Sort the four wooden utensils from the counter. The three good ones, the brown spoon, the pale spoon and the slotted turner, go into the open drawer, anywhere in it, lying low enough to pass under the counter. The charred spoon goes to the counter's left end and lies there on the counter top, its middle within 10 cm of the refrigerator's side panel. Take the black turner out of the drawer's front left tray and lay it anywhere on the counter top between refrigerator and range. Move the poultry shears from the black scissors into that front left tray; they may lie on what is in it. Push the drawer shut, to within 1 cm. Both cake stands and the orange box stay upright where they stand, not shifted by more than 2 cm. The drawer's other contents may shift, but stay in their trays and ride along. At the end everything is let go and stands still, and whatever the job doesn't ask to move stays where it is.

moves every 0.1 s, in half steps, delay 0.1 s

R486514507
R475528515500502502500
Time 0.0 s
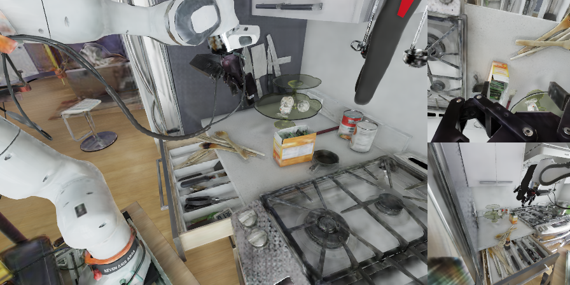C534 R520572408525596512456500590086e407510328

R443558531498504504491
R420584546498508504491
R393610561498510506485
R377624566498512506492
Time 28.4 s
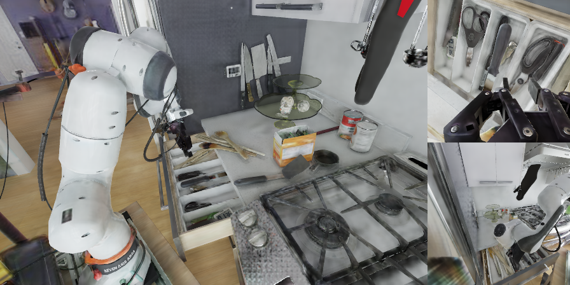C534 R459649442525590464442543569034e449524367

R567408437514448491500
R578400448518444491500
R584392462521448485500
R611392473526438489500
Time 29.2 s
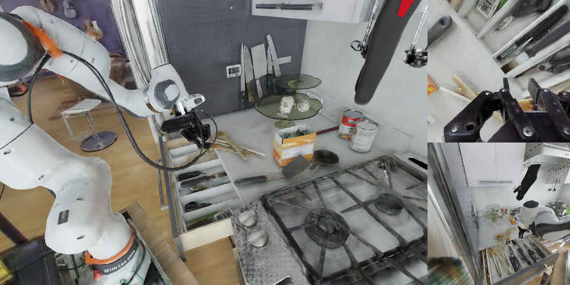C534 R482628429532595496412531537034e402511345

R562498507509450520506
R577500514509442524505
R563506521507448522500
R585502526507438528500
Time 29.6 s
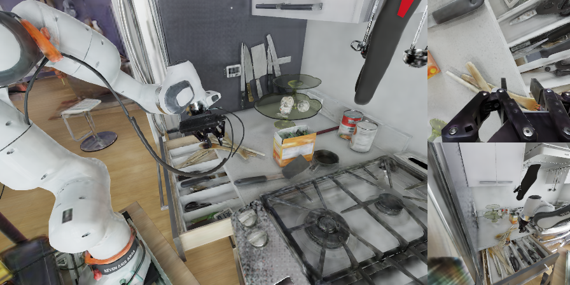C534 R494624425525597507404524514040e407510342

R607500529507428532500
R616500531506426536506
R615502529502428538506
R592526538499440532505
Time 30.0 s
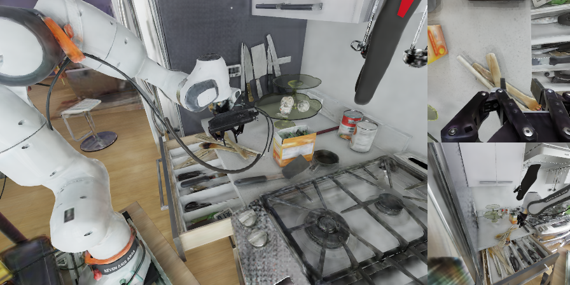C534 R510622423511598516402514483044e419510344

R570546543499450528500
R538560544499466522500
R514562541499478518500
R502546534501486514500
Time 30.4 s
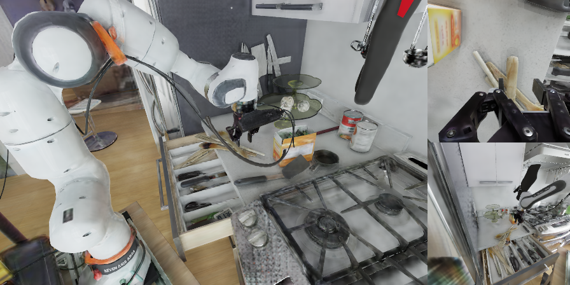C534 R521625425499599516407506463047e434512348

R495528526501492512500
R495514524500494510500
R495508524500494508500
R495508524500494508500
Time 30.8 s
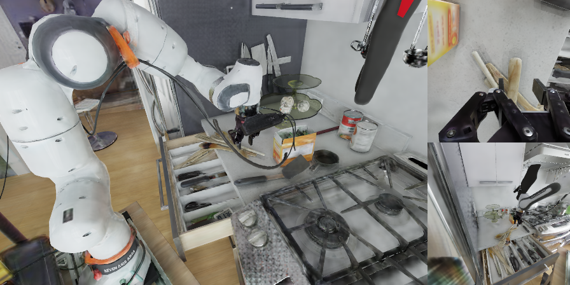C534 R521629426497599516408504461047e438514350

R493510522500494510500
R493512518500496508500
R497510514500498508500
R500506506
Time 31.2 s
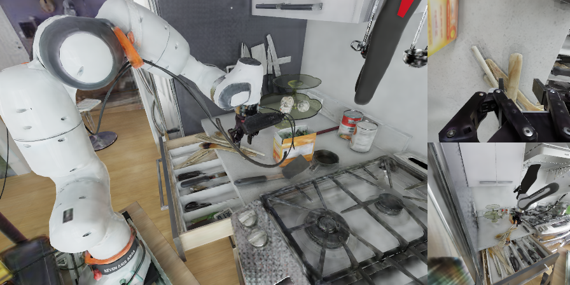C534 R521629428495599516409502459047e439514351

hold
hold
R500498496
R498498498
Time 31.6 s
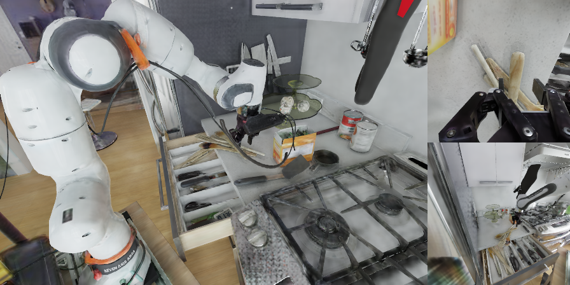C534 R521630429492598516409499458047e441515352

R496498498
R496498498
R496498496
R498498496
R498498496
R498498496
R498498496
R498498496
R498498496
R496500496
R496500496
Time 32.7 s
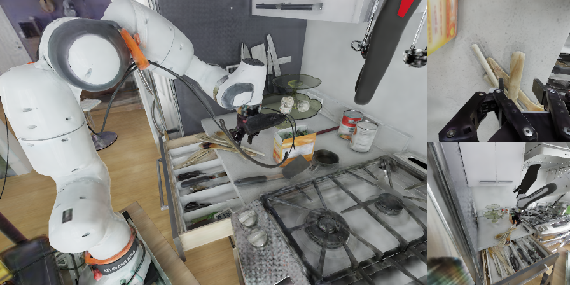C534 R521630429492598516409500458047e441515351

R496502498
hold
hold
hold
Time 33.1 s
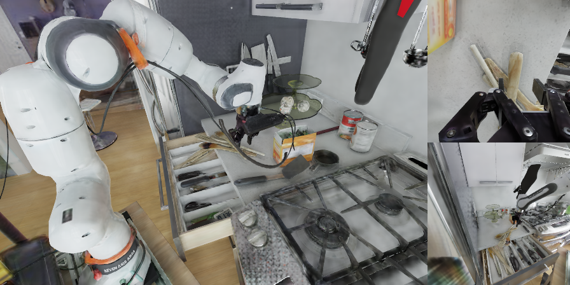C534 R521630429492598516409500458047e441515351

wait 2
R498516504
R494532506
R492556510
R495576516502500496500
R501576518
